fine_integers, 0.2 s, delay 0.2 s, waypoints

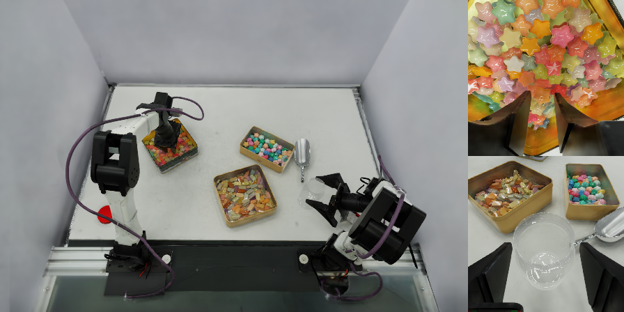R 203 -269 92, 39 71 -59, 88 -48 -1, 87. L 400 248 38, 24 -4 -97, -15 -99 1, 27. Camera -175 10 943, 52 -1 -86, 0 -100 1
20294,-26894,9189,-21106,-12377,-10664,8680,40026,24795,3801,30830,-2340,3766,2687

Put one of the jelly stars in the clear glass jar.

20414,-26571,8404,-20975,-12602,-10684,8680,39064,24972,2833,30906,-2243,3346,2678
